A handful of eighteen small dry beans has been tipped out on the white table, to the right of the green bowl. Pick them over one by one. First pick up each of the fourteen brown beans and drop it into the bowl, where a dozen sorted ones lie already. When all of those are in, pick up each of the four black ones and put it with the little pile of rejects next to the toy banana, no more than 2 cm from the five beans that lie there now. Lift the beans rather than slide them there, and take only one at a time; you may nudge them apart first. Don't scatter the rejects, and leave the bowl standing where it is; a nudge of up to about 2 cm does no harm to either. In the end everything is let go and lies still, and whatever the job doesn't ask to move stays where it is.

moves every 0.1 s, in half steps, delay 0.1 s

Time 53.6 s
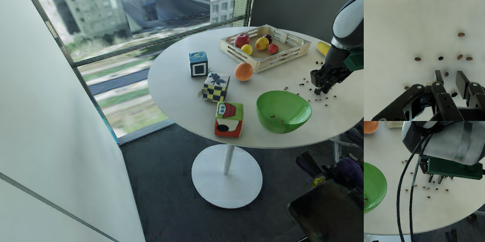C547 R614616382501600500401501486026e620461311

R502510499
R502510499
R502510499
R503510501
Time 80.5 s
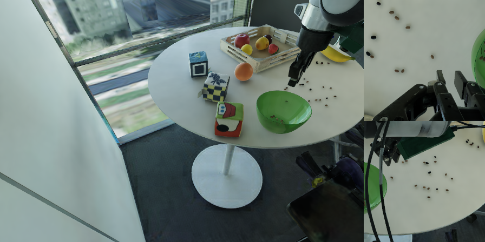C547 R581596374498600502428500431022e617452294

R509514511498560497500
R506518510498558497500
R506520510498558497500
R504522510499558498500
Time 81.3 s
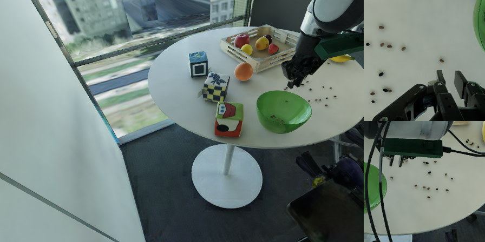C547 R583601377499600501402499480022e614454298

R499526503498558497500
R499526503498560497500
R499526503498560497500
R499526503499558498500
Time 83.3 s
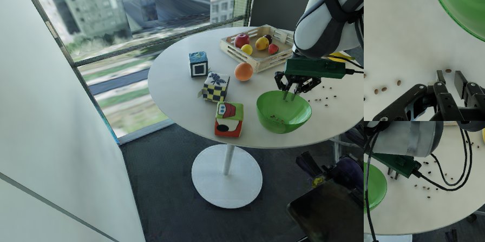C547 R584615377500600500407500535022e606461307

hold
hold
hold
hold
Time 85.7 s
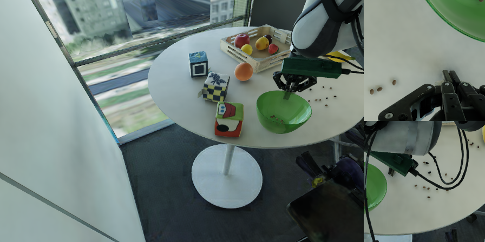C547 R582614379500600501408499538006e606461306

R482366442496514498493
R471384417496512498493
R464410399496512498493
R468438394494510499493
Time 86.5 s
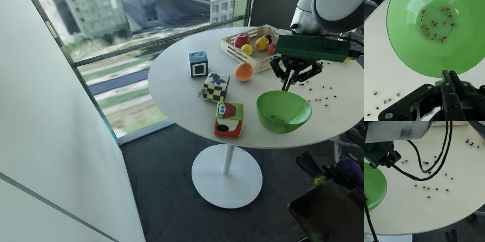C547 R570594364499600501413499549006e613451288

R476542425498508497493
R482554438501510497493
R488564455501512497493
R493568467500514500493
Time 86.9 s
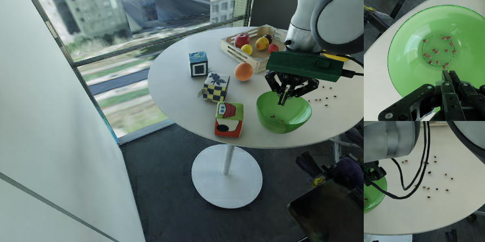C547 R565600354500600500415500553006e611451288

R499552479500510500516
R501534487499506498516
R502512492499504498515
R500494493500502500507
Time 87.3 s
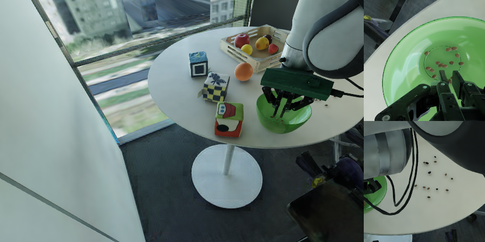C547 R565608352500600499418501557019e606454291

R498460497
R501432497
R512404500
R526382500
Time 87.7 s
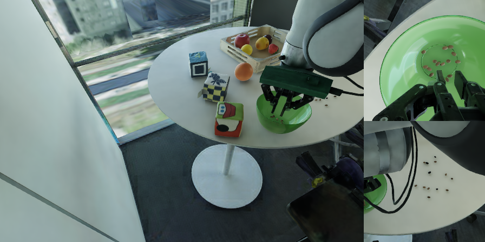C547 R564605353499600501418499558022e608453290

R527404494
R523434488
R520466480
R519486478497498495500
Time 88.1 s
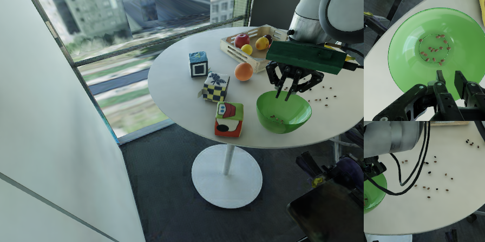C547 R565593355498600501419497558022e615449284

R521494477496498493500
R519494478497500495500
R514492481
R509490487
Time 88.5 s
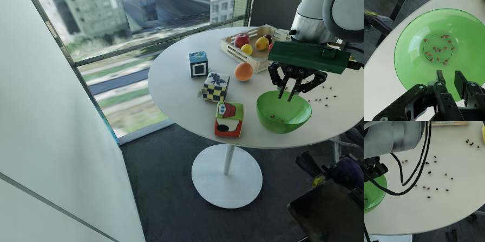C547 R566593354500600500418500558022e616448283

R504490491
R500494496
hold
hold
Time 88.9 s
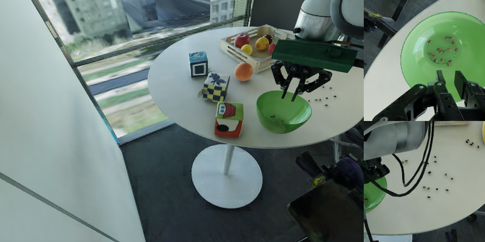C547 R567591352500600500418500558022e618448281

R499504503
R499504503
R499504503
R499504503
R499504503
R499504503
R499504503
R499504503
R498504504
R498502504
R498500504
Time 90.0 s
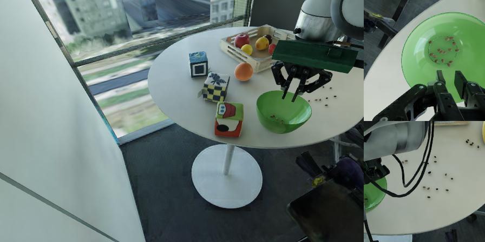C547 R567592352500600500419500558022e618448281

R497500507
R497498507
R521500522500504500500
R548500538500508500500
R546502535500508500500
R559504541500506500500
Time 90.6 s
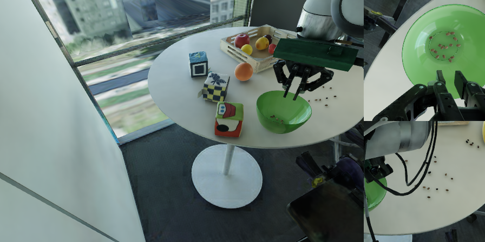C547 R570592354500600500420500561022e618448282

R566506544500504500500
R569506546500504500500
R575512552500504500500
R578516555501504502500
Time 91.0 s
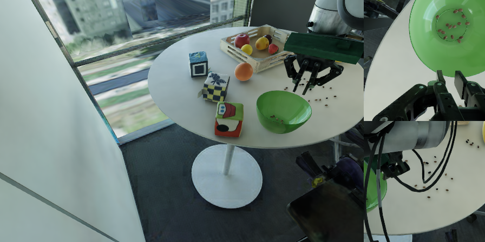C547 R580592360501600499424501565022e620448284

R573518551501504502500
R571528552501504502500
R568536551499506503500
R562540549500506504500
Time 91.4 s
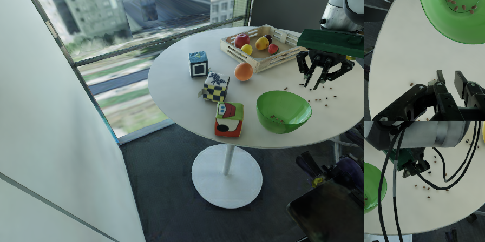C547 R592595367502600499427502569022e620449288

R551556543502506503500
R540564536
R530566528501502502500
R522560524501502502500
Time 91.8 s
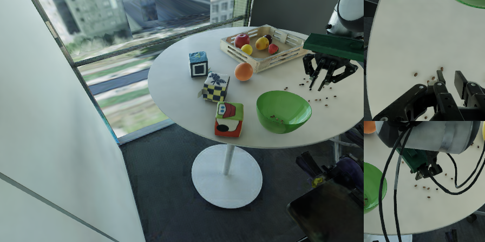C547 R600602372501600499431501572022e616452294

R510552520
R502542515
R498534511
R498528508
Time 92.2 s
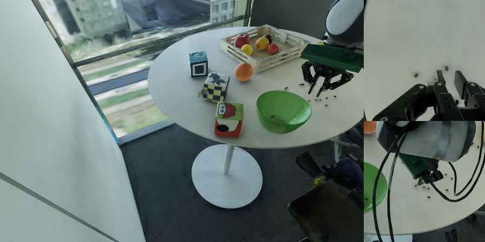C547 R602609374502600499432502574022e612456301

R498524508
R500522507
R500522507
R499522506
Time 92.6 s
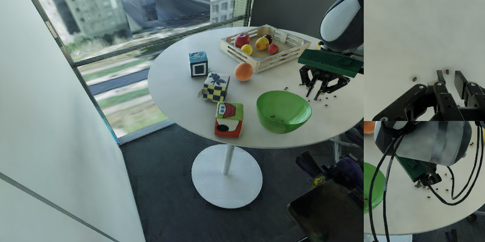C547 R602613374502600499432502574022e611458303

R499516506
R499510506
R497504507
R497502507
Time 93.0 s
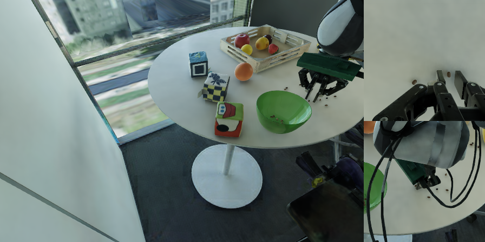C547 R602615374502600499432502573022e610459305

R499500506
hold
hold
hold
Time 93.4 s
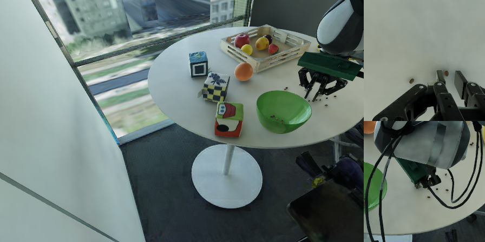C547 R602615375500600500431500573022e611459306

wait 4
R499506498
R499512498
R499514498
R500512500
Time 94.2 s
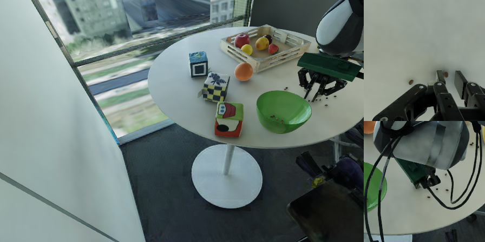C547 R602616375500600500431500573022e610459306

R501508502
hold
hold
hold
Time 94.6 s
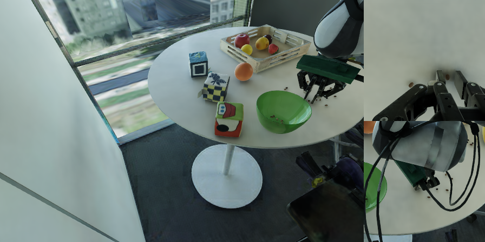C547 R602617375500600500431500573022e610460307

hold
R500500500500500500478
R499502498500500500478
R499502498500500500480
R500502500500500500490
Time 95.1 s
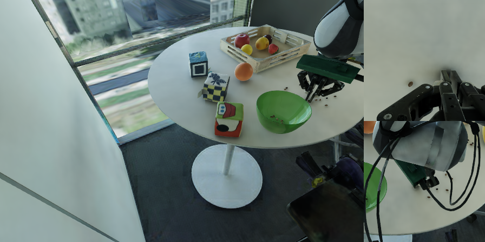C547 R602617375500600500431500573007e610460307

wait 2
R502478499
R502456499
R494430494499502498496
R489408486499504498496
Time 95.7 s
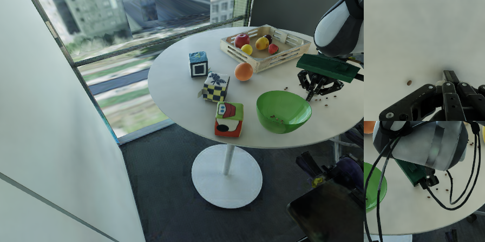C547 R602616376500600501431499572004e610459306

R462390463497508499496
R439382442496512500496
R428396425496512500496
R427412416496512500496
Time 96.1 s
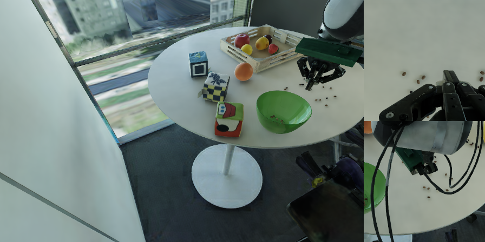C547 R596603376500600502432499573004e613454297

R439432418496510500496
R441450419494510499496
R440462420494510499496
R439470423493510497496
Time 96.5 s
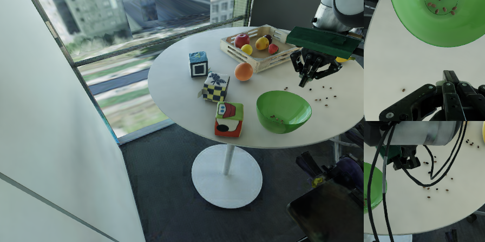C547 R584594368499600502434498575004e617450288

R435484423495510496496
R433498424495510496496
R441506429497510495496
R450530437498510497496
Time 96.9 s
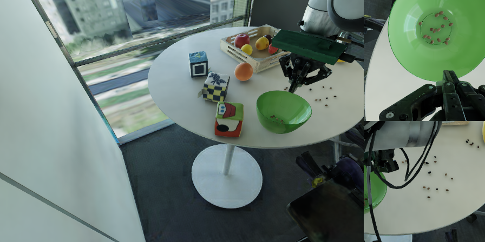C547 R572593360498600501436499577004e617449285

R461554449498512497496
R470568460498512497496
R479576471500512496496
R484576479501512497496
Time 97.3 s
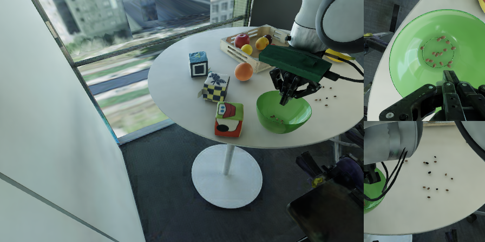C547 R566599353499600499438500579004e612450286

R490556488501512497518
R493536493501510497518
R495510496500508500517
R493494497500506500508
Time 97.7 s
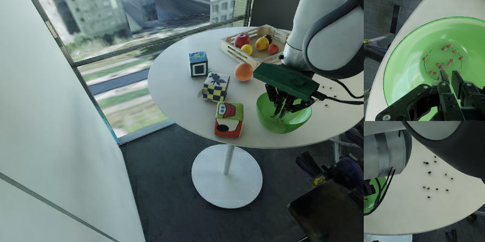C547 R565608351500600499440501580018e606454290

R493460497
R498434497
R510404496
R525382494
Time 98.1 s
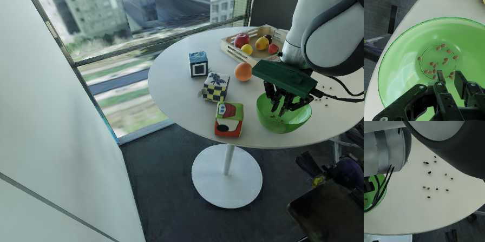C547 R564605353499600500440499580022e607453290

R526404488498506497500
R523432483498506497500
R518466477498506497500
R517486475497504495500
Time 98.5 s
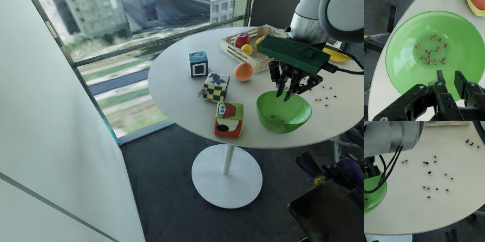C547 R565593355498600501441498580022e615449284

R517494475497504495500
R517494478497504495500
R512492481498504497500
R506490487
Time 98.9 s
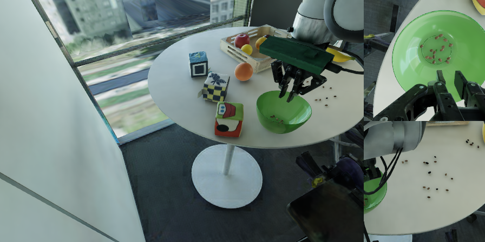C547 R567593353500600500441500581022e617448283

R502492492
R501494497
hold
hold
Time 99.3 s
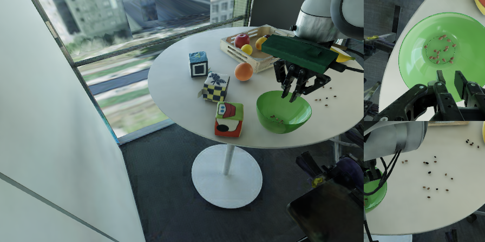C547 R567591352500600500442500582022e618448281

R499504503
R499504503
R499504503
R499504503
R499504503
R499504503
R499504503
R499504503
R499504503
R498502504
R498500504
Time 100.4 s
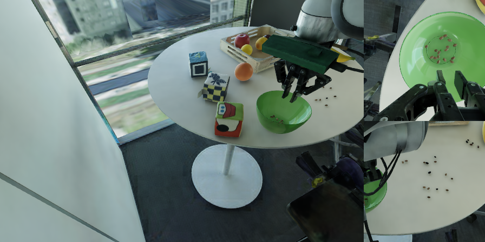C547 R567592352500600500442500582022e618448281

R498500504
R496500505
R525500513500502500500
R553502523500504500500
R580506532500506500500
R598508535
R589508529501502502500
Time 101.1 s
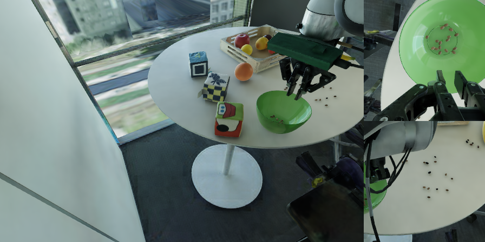C547 R574592355501600499445501584022e619448282

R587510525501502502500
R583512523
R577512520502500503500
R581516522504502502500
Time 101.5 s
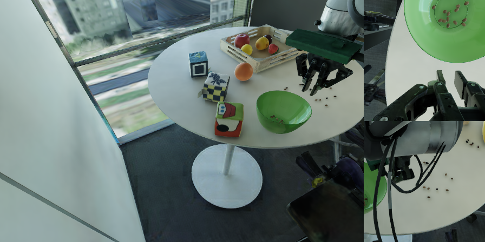C547 R587594360501600498447502585022e622448284

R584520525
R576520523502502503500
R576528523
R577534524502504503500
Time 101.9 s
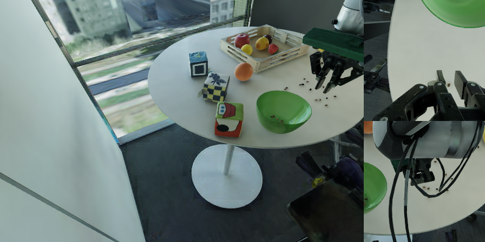C547 R597595363502600499449502586022e623448285

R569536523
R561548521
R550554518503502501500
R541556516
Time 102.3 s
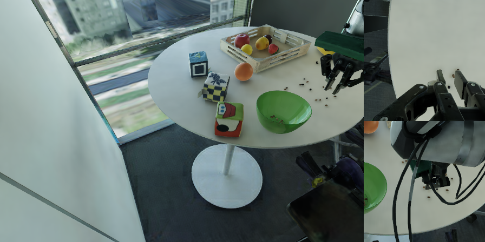C547 R609601366501600499451502587022e621450290

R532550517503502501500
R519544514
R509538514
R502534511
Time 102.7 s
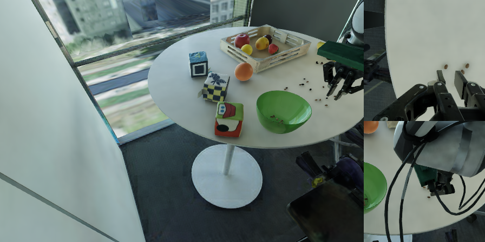C547 R613608367501600499453502588022e617453296

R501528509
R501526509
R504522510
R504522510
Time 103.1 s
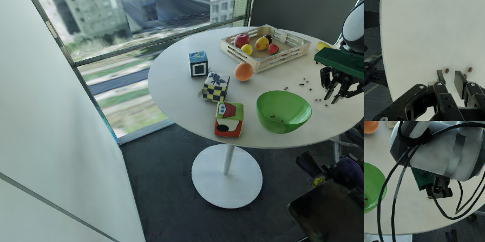C547 R613612367501600499453502588022e615455300

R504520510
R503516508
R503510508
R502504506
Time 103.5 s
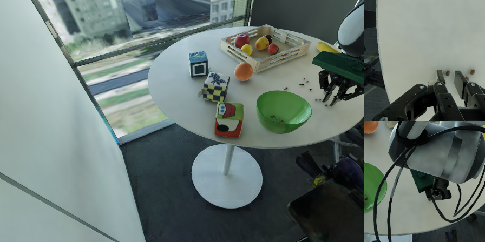C547 R613615368501600498453502588022e614456302

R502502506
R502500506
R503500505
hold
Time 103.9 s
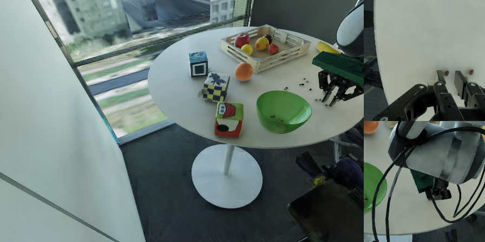C547 R613615368501600499453501588022e614457303

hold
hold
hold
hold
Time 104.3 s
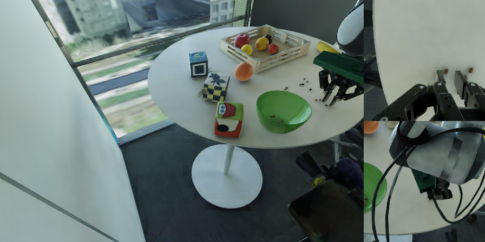C547 R614615369500600500452500588022e614457303

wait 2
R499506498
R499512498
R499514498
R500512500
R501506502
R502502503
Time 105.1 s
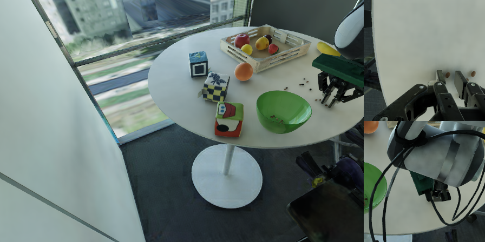C547 R613617368500600500452500588022e614458304

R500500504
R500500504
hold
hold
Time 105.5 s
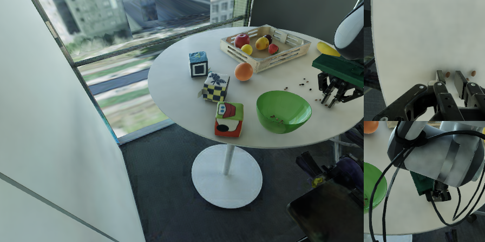C547 R613617368500600500452500588022e614458305

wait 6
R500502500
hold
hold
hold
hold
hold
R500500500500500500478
